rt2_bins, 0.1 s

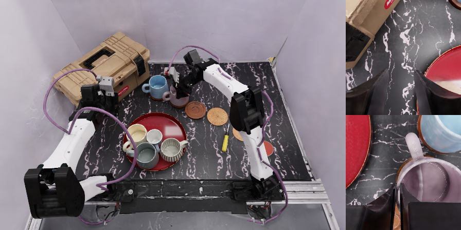R 434 20 97, -1 71 -71, 99 -7 -8, 6. L 336 305 149, 76 -5 -65, -7 -100 0, 35. Camera -126 22 852, 51 2 -86, 0 -100 -3

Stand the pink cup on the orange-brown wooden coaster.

0 128 128 128 128 128 128 155 121 123 127 128 129 127 181
